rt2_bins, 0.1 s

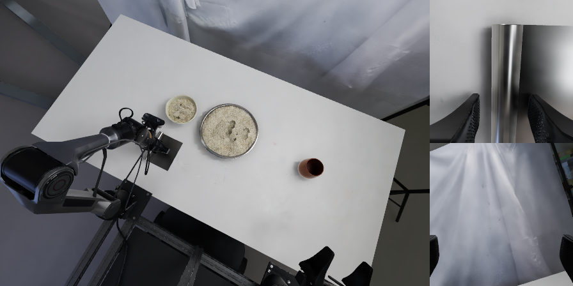R 172 -309 321, 93 -4 35, 8 -94 -32, 100. L 239 305 17, 4 5 -100, 1 -100 -5, 37. Camera 168 -2 786, 24 12 -96, 44 -90 0

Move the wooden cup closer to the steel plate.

0 128 128 128 128 128 128 0 128 128 128 128 128 128 159
